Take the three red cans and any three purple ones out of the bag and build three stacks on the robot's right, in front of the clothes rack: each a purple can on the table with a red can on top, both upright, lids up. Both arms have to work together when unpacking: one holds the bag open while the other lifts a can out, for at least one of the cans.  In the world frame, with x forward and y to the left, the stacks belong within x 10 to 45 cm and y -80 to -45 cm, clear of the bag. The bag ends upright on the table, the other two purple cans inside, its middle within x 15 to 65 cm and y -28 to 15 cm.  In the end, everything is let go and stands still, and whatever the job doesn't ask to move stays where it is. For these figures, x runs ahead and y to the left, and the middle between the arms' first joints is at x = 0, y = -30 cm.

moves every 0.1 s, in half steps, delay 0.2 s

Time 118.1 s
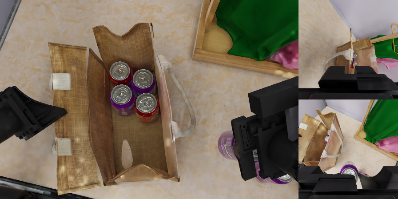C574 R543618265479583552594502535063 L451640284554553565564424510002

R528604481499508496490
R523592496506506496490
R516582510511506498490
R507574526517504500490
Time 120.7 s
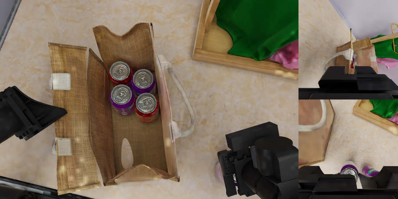C574 R550663254486589543595500530063 L451640284553553565564424510002

R497504508
R497504503502500501514
R497504501500500500512
R497504501500500500512
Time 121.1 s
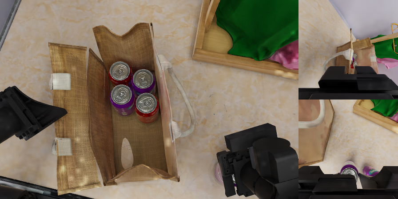C574 R550664254486589543595500530063 L451640284553553565564424510002

R499506497
R501510492
R502510490494500498500
R500510489494500498500
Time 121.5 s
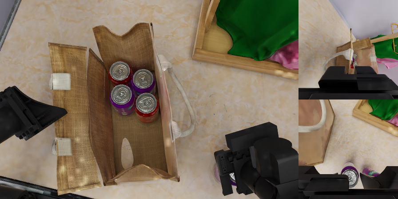C574 R550664255486588546595500530074 L451640284553553565564424510002

R502492490491500497500
R502472490488500498500
R500426494482500496500
R497384501482498496500
R487356517488496498500
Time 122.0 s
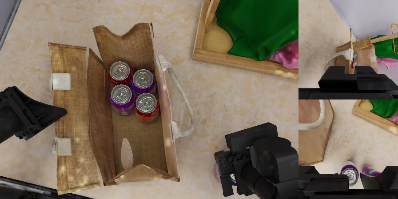C574 R550663254487589543596500530074 L451640284553553565564424510002

R480354520492494499500
R471368526494492500500
R463376531497490501500
R450392539501486503500
